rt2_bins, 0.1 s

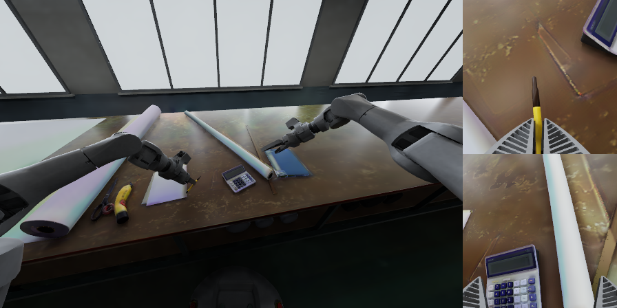R 685 -193 201, 31 60 -74, 46 -77 -44, 119. L 550 239 79, 41 -23 -88, -49 -87 0, 7. Base. Camera 52 27 639, 81 0 -59, 0 -100 0

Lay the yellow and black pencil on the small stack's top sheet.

0 128 128 128 128 128 128 2 130 131 128 128 128 128 252 128 128 128
